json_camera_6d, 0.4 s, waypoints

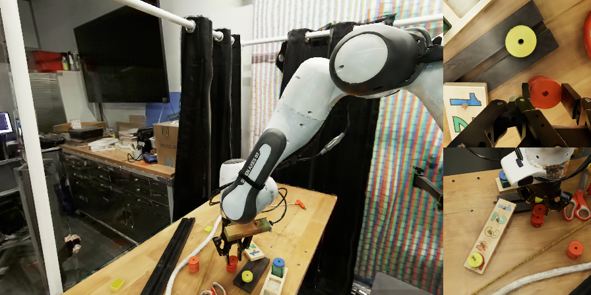R 40 375 724, 2 98 22, -94 9 -34, 35. Camera 597, -3 -97 -24
{"arm": {"position": [0.040, 0.375, 0.724], "rotation": [0.349, 0.199, -0.916, -0.937, 0.093, -0.337], "gripper": 0.035}}

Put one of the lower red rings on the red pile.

{"arm": {"position": [0.036, 0.380, 0.735], "rotation": [0.352, 0.206, -0.913, -0.936, 0.107, -0.336], "gripper": 0.000}}
